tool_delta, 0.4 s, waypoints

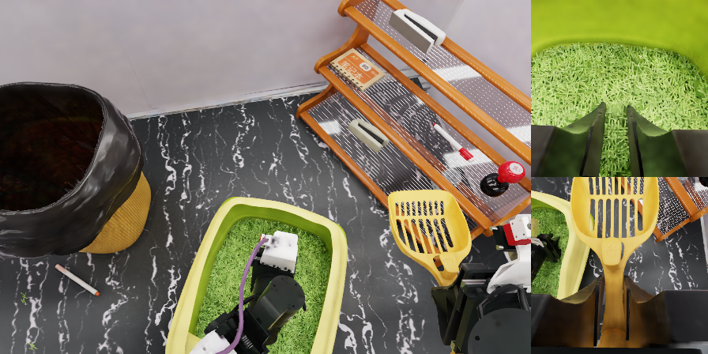R 230 445 64, -1 65 76, 100 0 1, 23. L 20 716 164, 20 50 84, 97 -1 -22, 24. Camera 743, -1 89 45, 100 1 0

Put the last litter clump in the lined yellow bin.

R500500500500500500477 L508500488500500500476
